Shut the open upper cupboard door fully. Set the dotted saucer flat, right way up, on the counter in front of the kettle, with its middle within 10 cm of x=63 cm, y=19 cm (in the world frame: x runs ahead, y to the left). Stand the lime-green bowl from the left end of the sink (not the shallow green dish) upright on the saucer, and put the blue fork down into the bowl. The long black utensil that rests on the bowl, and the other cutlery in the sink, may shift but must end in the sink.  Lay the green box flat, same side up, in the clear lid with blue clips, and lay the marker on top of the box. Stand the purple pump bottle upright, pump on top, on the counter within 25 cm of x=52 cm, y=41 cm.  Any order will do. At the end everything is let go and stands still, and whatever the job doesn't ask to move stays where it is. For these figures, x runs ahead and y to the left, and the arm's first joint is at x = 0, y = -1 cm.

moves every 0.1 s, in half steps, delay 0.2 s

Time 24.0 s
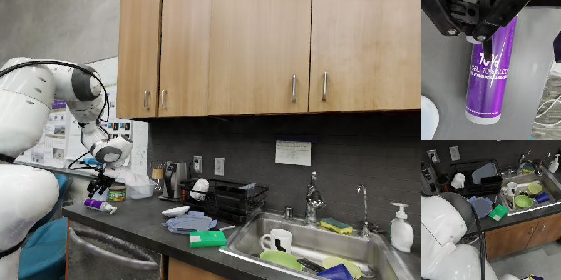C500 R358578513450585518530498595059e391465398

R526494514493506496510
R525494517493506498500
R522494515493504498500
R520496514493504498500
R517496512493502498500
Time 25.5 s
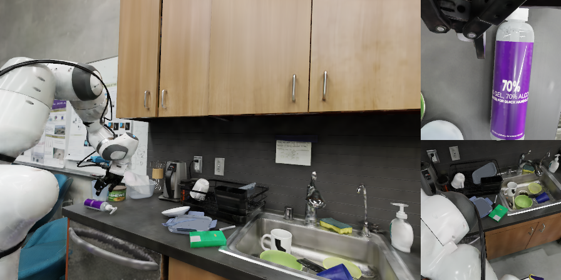C500 R366576516453586520538499593071e393465398

R501506506
R501508504
R500506502
hold
hold
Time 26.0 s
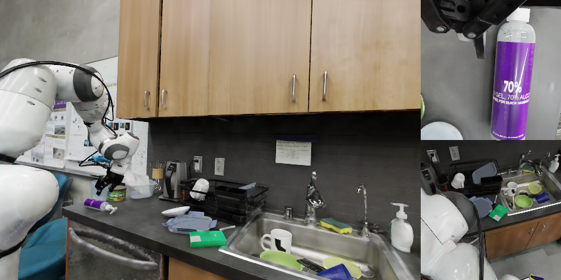C500 R366577516453587518537501593071e393465399

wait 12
R492518500503504503500
R482540500504508507500
R472558505504508509500
R468568512506508507500
R475562515507506504500
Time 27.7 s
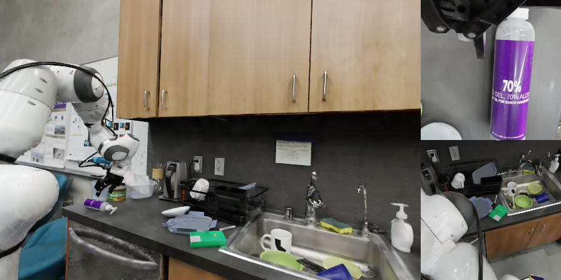C500 R365579516452586518539502592071e393466400

R478554520507504502500
R480546519506502500500
R483538521506502500500
R481532523506502500500
R483526525506502500500
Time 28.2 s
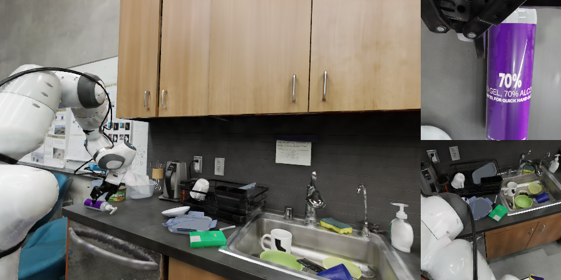C500 R361588516451585519541503591071e392469404

R484526527506502500500
R484526527506502500500
R483528525506502500500
R483528525506502500500
R485524524506502500500
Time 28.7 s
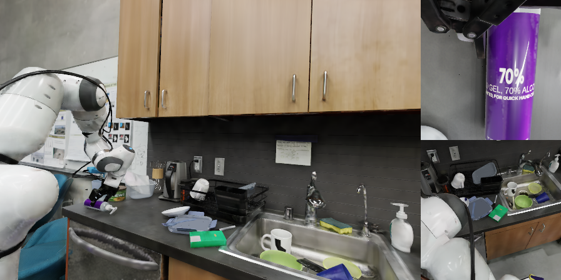C500 R359591517451585519541503591071e392471406

R487520524508502500500
R489516521508502500500
R491514521506502500500
R492512518506502500500
R492512518506502500500
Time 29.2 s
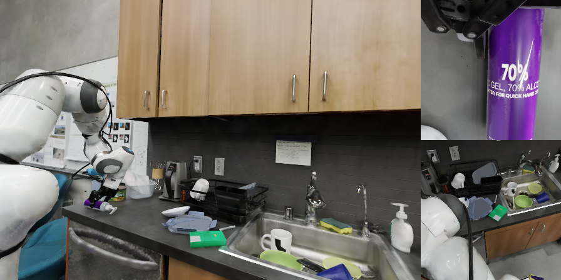C500 R359592517451585520541503591071e391472408

R491512515
R494510510504500499460
R498504507502500500460
R501500504500500500460
R502496501500500500460
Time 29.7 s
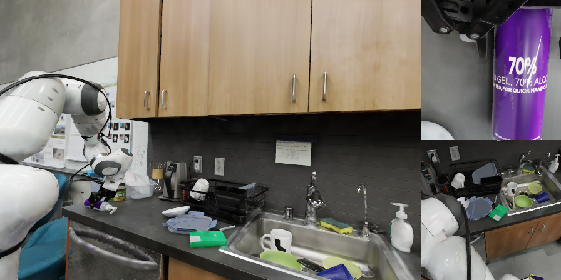C500 R357594519451584522542501591063e391473409

R501496498500500500460
R501498498500500500460
R501498498500500500460
hold
hold
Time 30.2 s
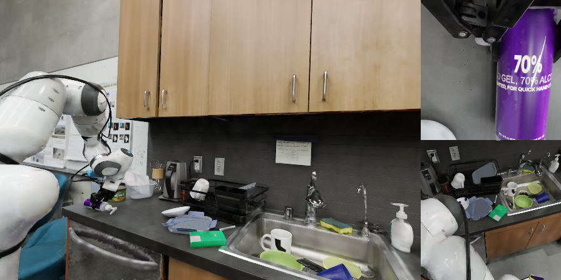C500 R357594520451584522542500591046e391473409

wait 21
R500472502
R500448502
R498432500501494487490
R497428495500486475490
R493442489497482464490
R489456488498480457490
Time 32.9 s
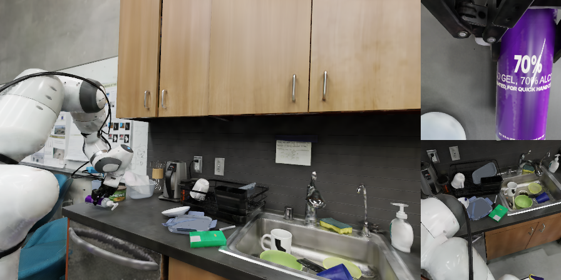C500 R359588521453585524540496592046e390471407

R489472490499480455490
R492480492499478453490
R497486495500478451490
R500486498500480451490
R500484502500480451490
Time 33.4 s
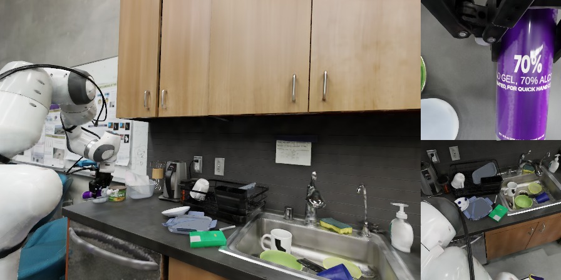C500 R357580520474594521523485596046e385467401

R501482506500480451490
R500482508502480450490
R500480510504480450490
R501482512503480448490
R501482512503480448490
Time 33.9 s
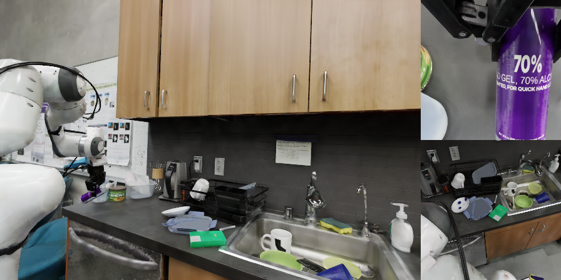C500 R357577519500598521502479598046e379467399

R502480516505480447490
R502482518505480447490
R503482520507480447490
R501484522507480447490
R500482525509480444490
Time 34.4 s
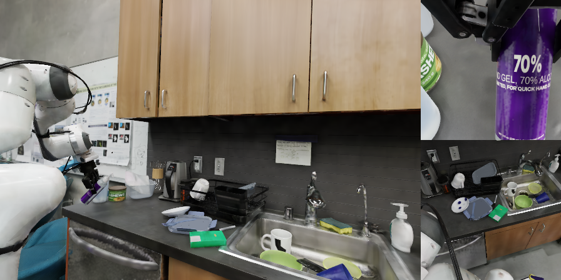C500 R357574518525593526480479596046e373467396

R500482527509478444490
R499480527511478444490
R499478527511478444490
R499476527511478444490
R497474528511478444490
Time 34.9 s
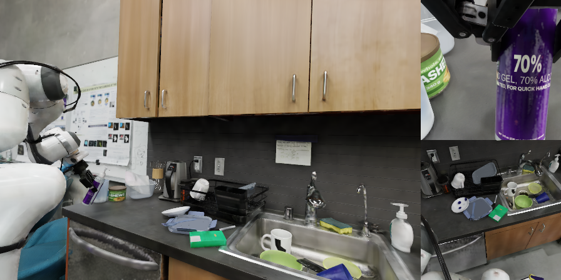C500 R357572517547581534459486590046e367468395

R497478530513478445490
R495482530514478447490
R497500528513484460490
R498512525510492473490
R499514523508496484490
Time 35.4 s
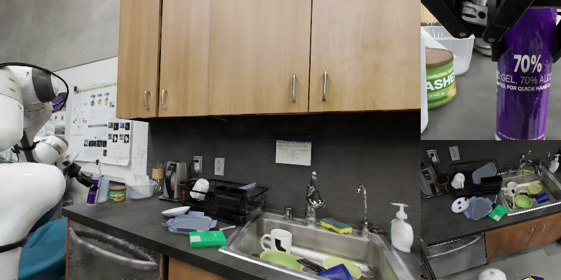C500 R357570518562564545443498582046e361470395

R499510523509498487490
R498506523510498489490
R495506522510498491490
R493504522510498491490
R493506520510496491490
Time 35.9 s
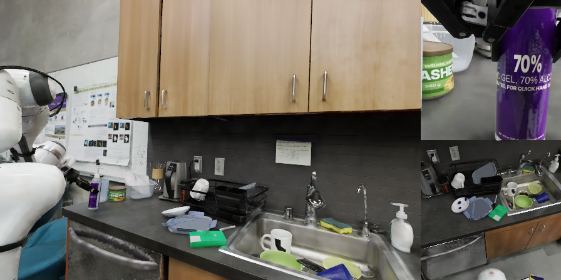C500 R358575518565560546442501581046e358473396

R492506518508496492490
R492506516508496492490
R490502517509496494490
R490500517509496494490
R490500517509496494490
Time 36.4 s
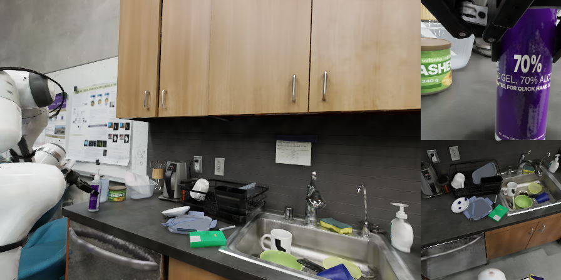C500 R358577518566560546442502582046e357474397

R490500517509496494490
R492500516509496494490
R491500515507496494490
R493500514505498497490
R495500512
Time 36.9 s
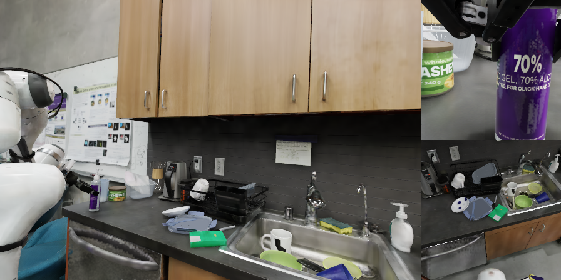C500 R358577518567557548442501581046e356474397

R499500511
R500500506
hold
hold
hold
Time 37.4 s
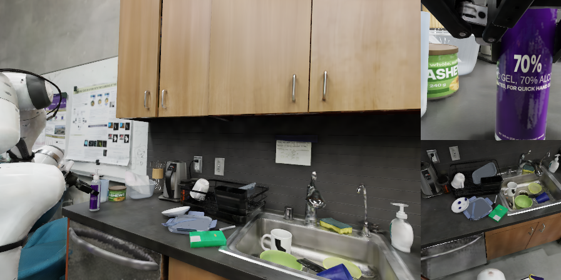C500 R357577520567555549441500581046e355475397

hold
R500502500
R500506500
R500506500498500500529
R500506500498500500529
R500506500498500500529
R500506500498500500521
R501506498498500500512
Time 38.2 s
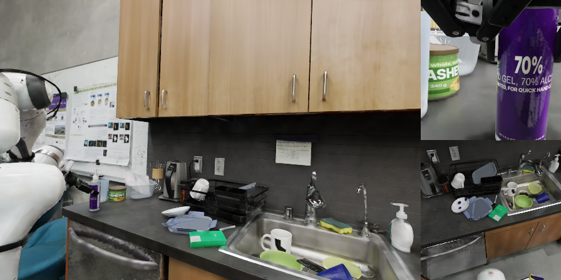C500 R357577520567555549441500581059e355476397

R501506498
R501506498
R500504498
hold
hold
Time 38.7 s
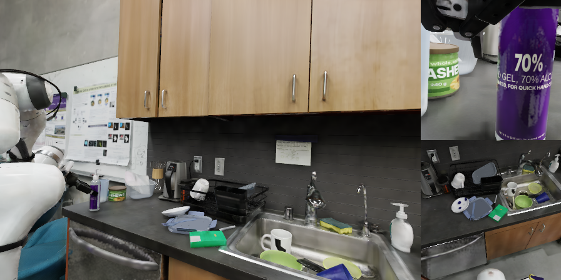C500 R357577520567555549441500581075e355476397

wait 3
R484488487
R469474475
R453456462
R444440450
R444428433498502499500
R448424422496502499500
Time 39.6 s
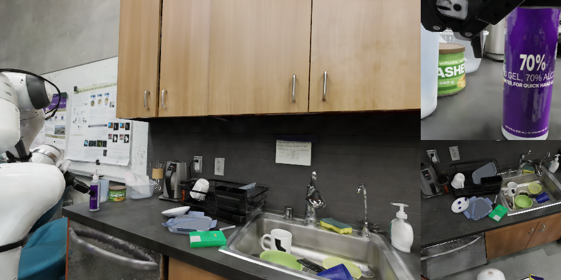C500 R352576519566556550440499580075e355475396

R484434409489500507479
R520448398483500513479
R549460397481498515483
R572468402478498520483
R582476407477496524491
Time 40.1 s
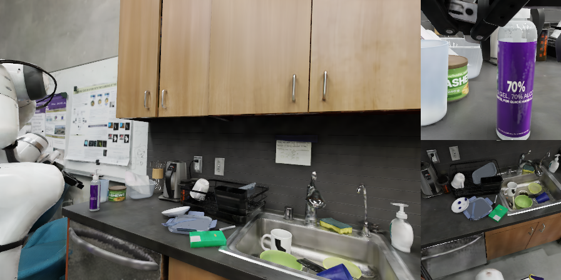C500 R344565509563561549440498580058e359468388

R588482416476496527493
R596488431478496528500
R599492442478496528500
R597496451480496526500
R596498455480496526500
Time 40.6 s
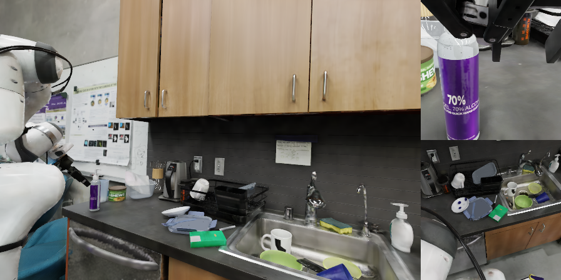C500 R359561499554574541439500580045e375457379

R595498458480496526500
R591500459482498525500
R591500461485498524500
R590502463487498524500
R588506464487496524500
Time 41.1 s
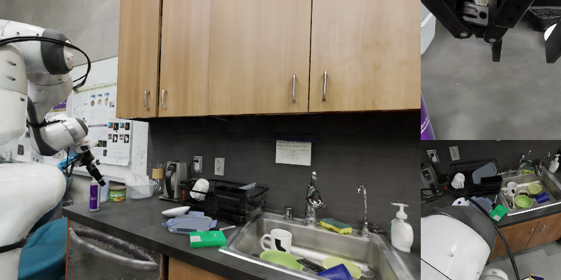C500 R378559495541585532439500579045e387453373

R586508464491496523500
R586510466493496522500
R584510467495498522500
R584512467497498521495
R583512469499498521495
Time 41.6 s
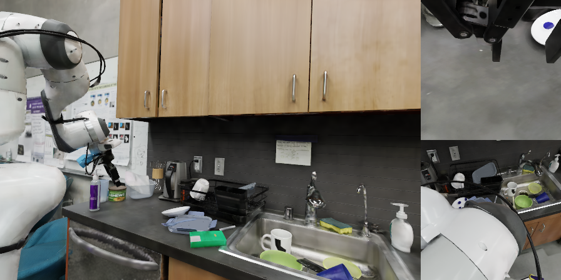C500 R397559493530591528439496579045e395452368

R581512470499498521500
R581514470499498521500
R580514472499498521500
R578514472501498520500
R578514474501498520500
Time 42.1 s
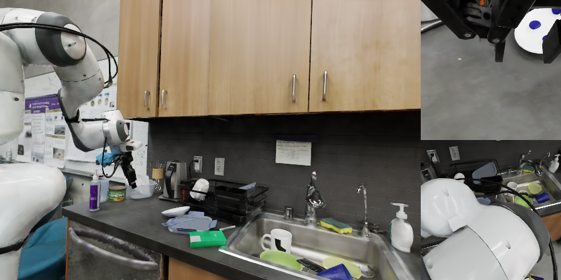C500 R415559491519594528441489580040e401452365

R578514474501498520500
R579514476501496520500
R579514478500496518494
R580512482500498518494
R580512488500498516500
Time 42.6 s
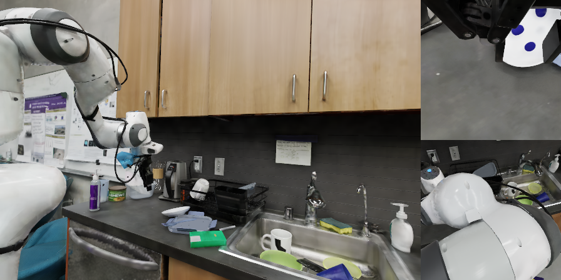C500 R433560488508595529443480579039e404452364

R581512492498498517500
R579514493496498516500
R577514493496496516500
R577514495496496516500
R580514497494496516500
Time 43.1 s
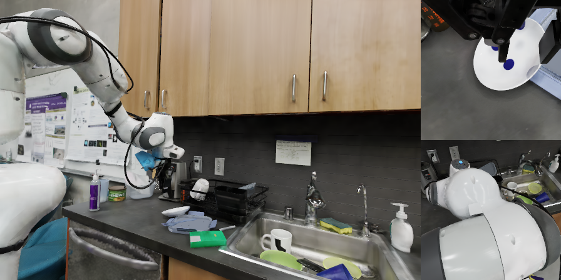C500 R451561485496594533446470579034e405453368

R581514496493496514500
R559512498492496510500
R549512500494496508496
R533512502494496510500
R530510503494498510500
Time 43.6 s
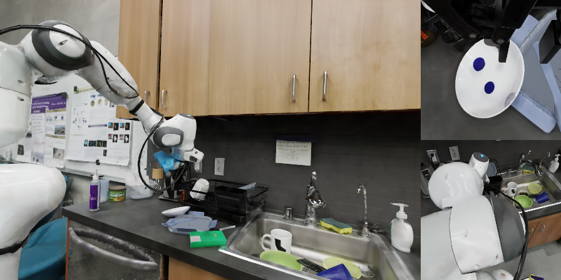C500 R467562483488593534449465578034e400456380

R527510501494498510500
R521508501496498509500
R513506501496496509500
R509506502496496509500
R507504502498496509500
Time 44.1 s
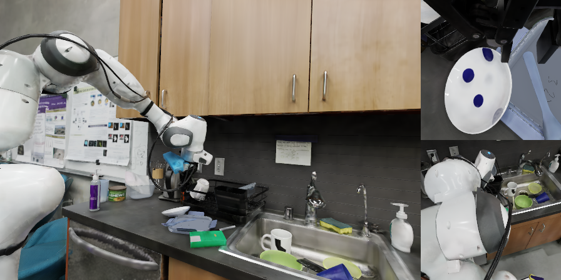C500 R474563483485593533450464579030e400459388

R507504502498498509500
R507504502498498509500
R500504502498498507500
R495502503497496505500
R488502503497496505500
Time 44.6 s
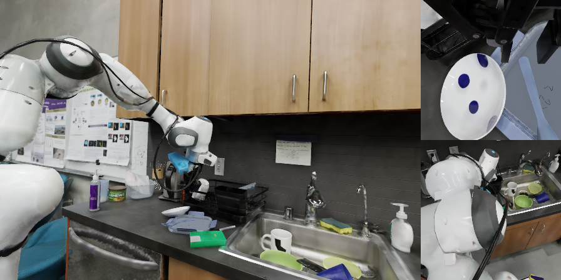C500 R478563482483593533451463579030e402461391

R484502504498496507500
R486502501498498507500
R486502501498498507500
R490502502
R494500501
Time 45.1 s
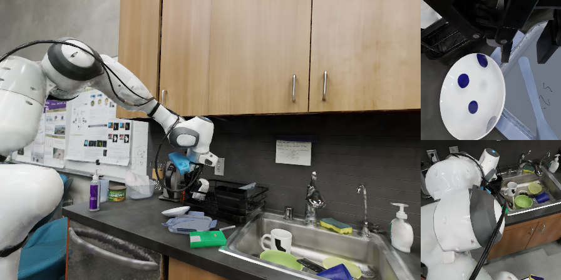C500 R478564482482593532450463579030e402461392

hold
hold
hold
hold
R493518506506500499500
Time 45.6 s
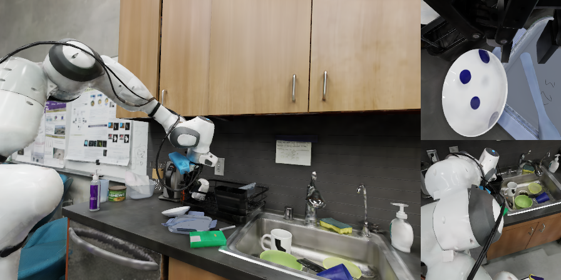C500 R477564483480593531451463578030e402462393

R486536512510500500500
R482560517516498500500
R483576516520498497500
R485584514519500495500
R486580512517500496500
R491558506513500495500
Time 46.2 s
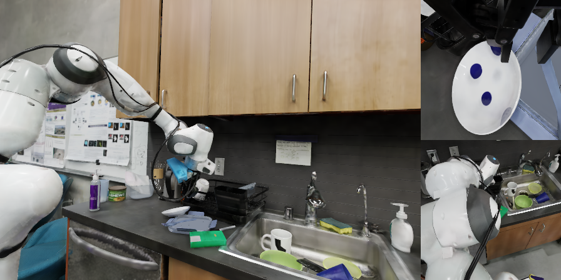C500 R473571487477589539451454574030e402463395

R495546505509500494500
R498536507506502492500
R498528507504502493500
R499528504502502493500
R500526502500502494500
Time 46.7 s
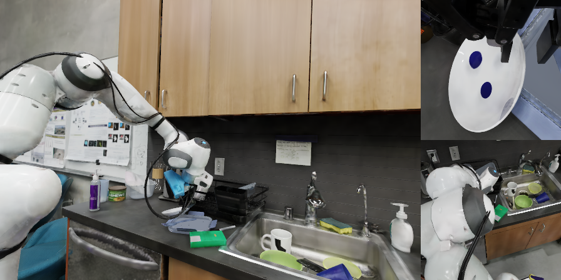C500 R471581490476586545450449570030e403466399

R502524501500502494500
R504520501500502494500
R507518502500502494500
R507518504500502492500
R508518506500502492500
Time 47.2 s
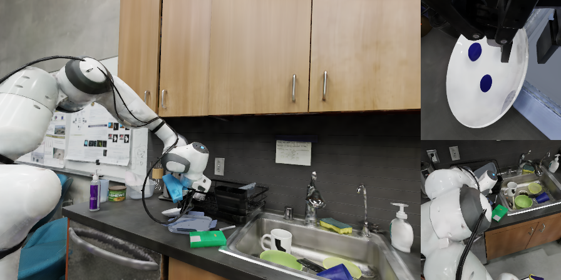C500 R469585491475585546451448570030e403468402

R508516506500502492500
R509510504500502492500
R513506501500502492500
R512504499500502494500
R512502499500502494500
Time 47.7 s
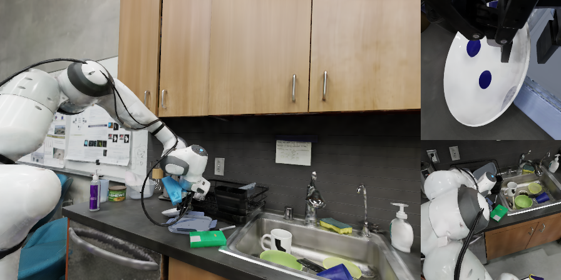C500 R468588492475586546450448570030e403469403

R512502499500502494500
R508502498500502494500
R504502499501502496470
R500502498500500498470
R497502495500500500474
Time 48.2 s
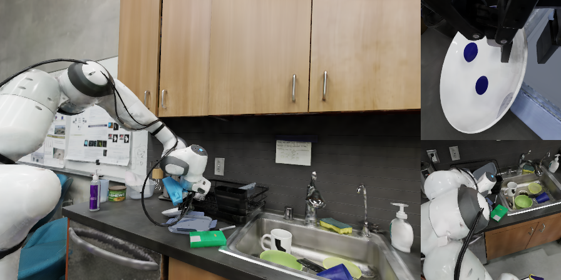C500 R470588492478586546450449570028e403469403

R497502495500500500484
R497500495500500500494
R497502495500500500495
R497500495500500500495
R497500495
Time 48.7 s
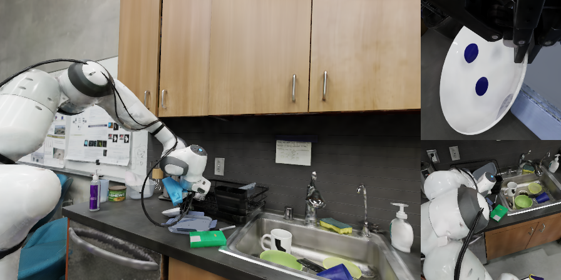C500 R470588493479586547450449570006e403469403

R497500495
R497500495
R497500495
R497502497
hold
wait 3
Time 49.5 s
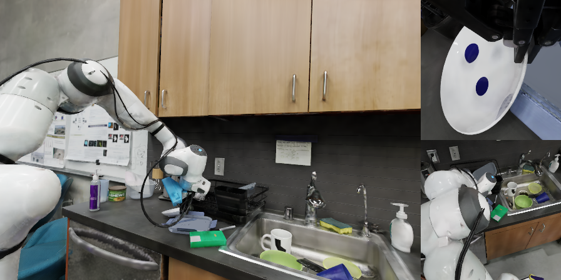C500 R470588492479586547450449570005e403468402

R490488494
R480474486
R459458485
R442444483
R426448494502498508495
R416458502508498515496
R418470516511498518496
R422480526516498521496
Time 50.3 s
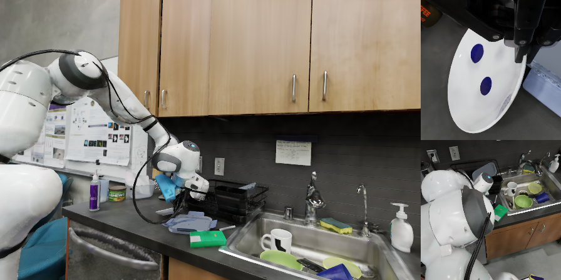C500 R461584490478586546447450568004e400464397

R422486536518496522496
R421488540520494522496
R422488542520492524496
R424488544521492526496
R431488544521492526496
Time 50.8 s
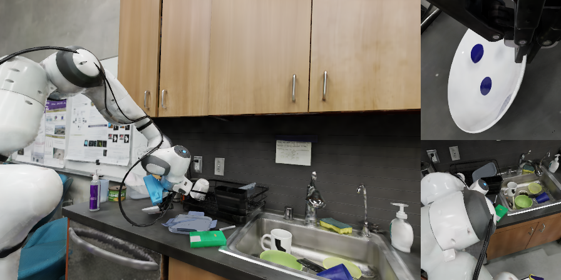C500 R445586493468580550450441563004e399462394

R442490541520494522496
R460490537517494518496
R475498533514496515496
R489502530512498514496
R497500530509498512496
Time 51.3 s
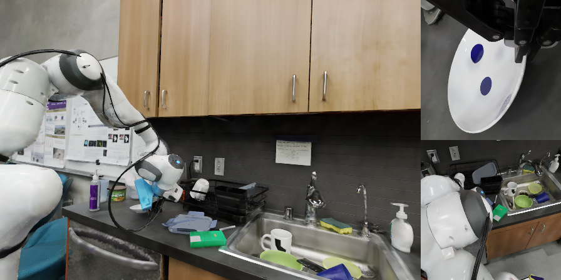C500 R431588497457572554454431556004e398463396

R504500526509500510496
R509498527508500508496
R511496528508500508496
R511496526508500508496
R510500524506500507496
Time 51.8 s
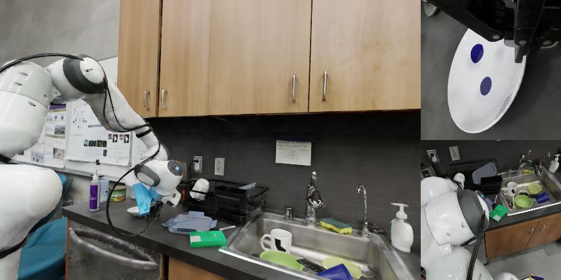C500 R428592497455570555455429554004e398465399

R509504520506500507496
R509506520505500505496
R509506518503500505496
R509504518
R509504518
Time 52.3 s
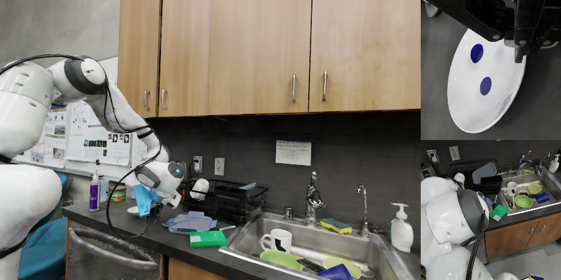C500 R428592497454569557456427553004e399466399

R509504518
R509504518
R509502518
R508502516
R507500511
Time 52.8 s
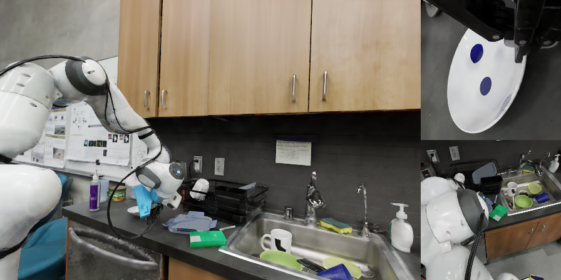C500 R429593498453568557457426552004e399466400

R504500507
hold
hold
hold
hold
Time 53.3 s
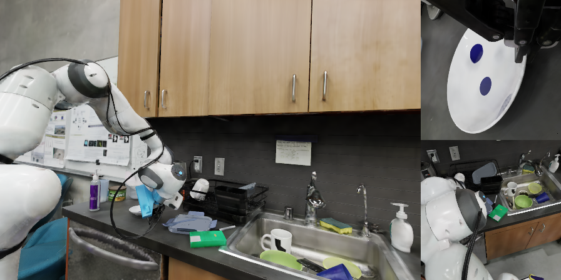C500 R429593500453567557457426552004e400468402

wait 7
R501498496500500500519
R501498496500500500519
R500498498500500500518
R500494500502500500507
R499492502
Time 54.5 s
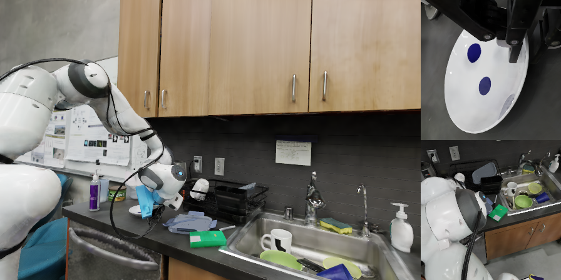C500 R430594499453567557458426552019e400468402

R499492502
R499492502
R499492502
R499492502
R498494500
R498496500
R509480487
R518464475
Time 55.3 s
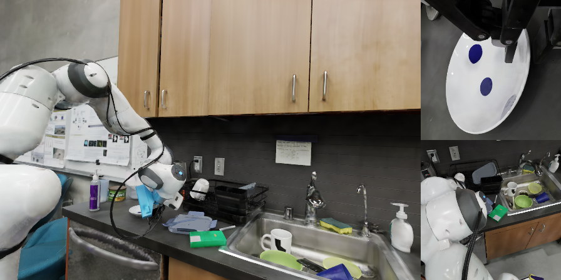C500 R430593500453567557458426552023e400467401

R549446457494500493500
R576434440486500487500
R585434438482500484500
R583442442479502483500
R577452446479502483500
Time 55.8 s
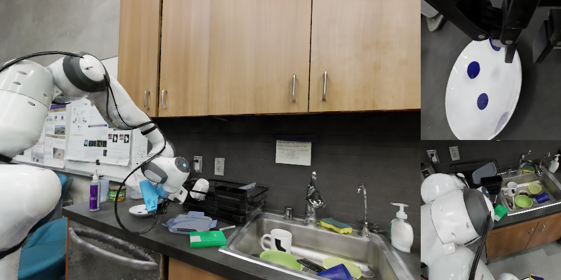C500 R438586495457571556454430554023e401464396

R552474460483500488500
R552480462480502486500
R560484460478504485500
R574480459477504483500
R556482469483504488500
